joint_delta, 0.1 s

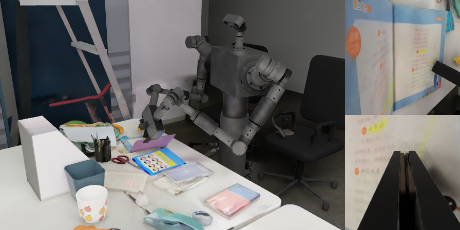R joints 100 -113 -79 -103 29 79 11, 429 -149 34, 39 51 -76, 5 -84 -54, 0. L joints 51 104 -76 -95 -40 81 -57, 498 64 141, 21 -65 -73, 6 -74 67, 78. Camera 934 1675 846, -32 -88 -34, -94 34 0

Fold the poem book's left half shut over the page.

L495501501500501503495500
